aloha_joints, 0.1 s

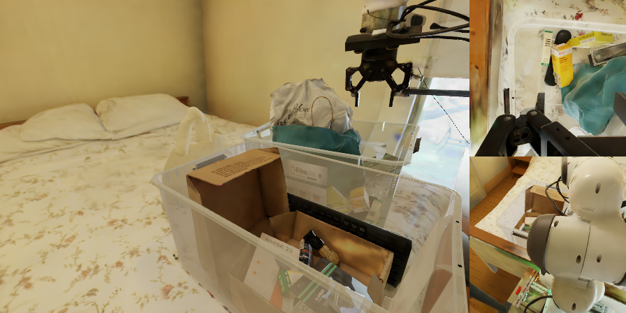R joints 9 -23 5 -129 -2 100 90, 398 81 323, -8 -11 -99, 96 24 -10, 74. Camera 176 765 449, 69 -59 -41, -66 -75 -2
[0.154, -0.396, 0.085, -2.244, -0.038, 1.745, 1.578, 0.84]

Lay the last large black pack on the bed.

[0.181, -0.338, 0.121, -2.223, 0.020, 1.710, 1.632, 0.84]
